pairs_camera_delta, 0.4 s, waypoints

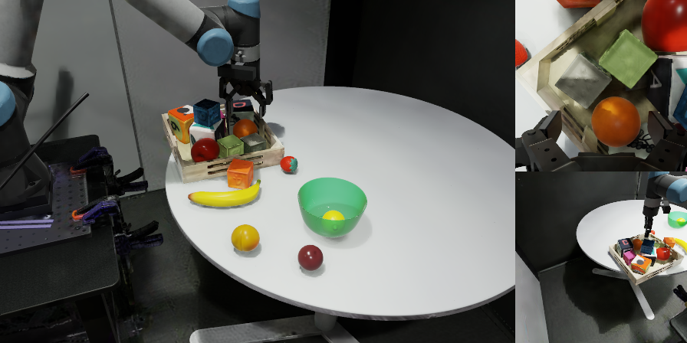R -31 -162 1210, 0 81 58, -96 -17 24, 80. Camera 699, 0 -81 -58

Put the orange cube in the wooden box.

position x=-12 y=+103 z=-111 rotation rx=+0.0 ry=-6.0 rz=-4.2 grip=-10
